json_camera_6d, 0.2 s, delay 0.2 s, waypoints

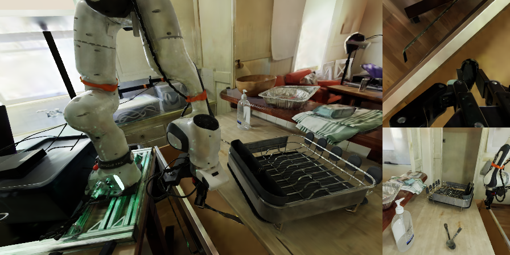R 40 280 587, 0 87 50, 28 -47 83, 23. Camera 514, -11 -90 -43
{"arm": {"position": [0.040, 0.280, 0.587], "rotation": [-0.959, -0.144, 0.244, 0.283, -0.474, 0.833], "gripper": 0.023}}

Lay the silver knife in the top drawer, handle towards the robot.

{"arm": {"position": [0.060, 0.306, 0.591], "rotation": [-0.997, 0.006, 0.075, 0.064, -0.445, 0.893], "gripper": 0.000}}
